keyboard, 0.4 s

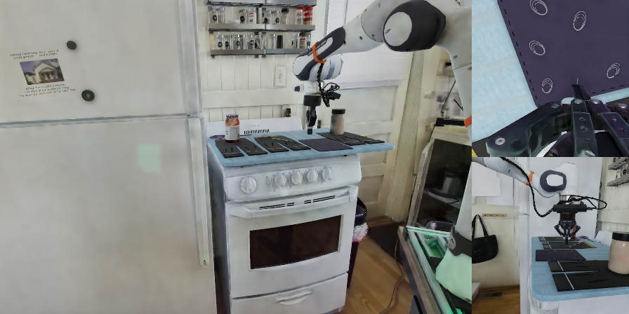R 325 213 1082, -3 100 1, -12 1 -99, 1. Camera 311, -1 28 96, 100 4 0

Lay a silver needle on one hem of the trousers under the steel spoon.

> f1 x1
